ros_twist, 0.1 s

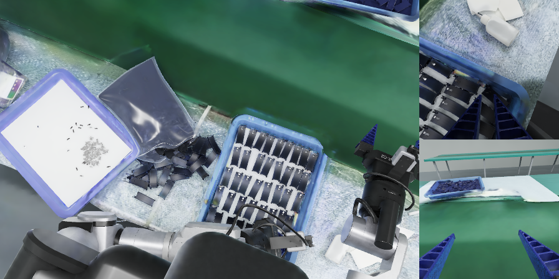R 543 -301 137, 97 -1 -24, -1 -100 -1, 103. L 208 -148 40, 30 -53 -79, -88 -48 -1, 21. Camera 135 22 1155, 22 9 -97, 38 -93 0

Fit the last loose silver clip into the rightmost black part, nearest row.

right_twist: {linear: {x: 0.000, y: 0.000, z: 0.000}, angular: {x: 0.00, y: 0.00, z: 0.00}}
right_gripper: {position: 0.103}
left_twist: {linear: {x: 0.011, y: -0.012, z: -0.014}, angular: {x: -0.03, y: -0.02, z: 0.15}}
left_gripper: {position: 0.020}
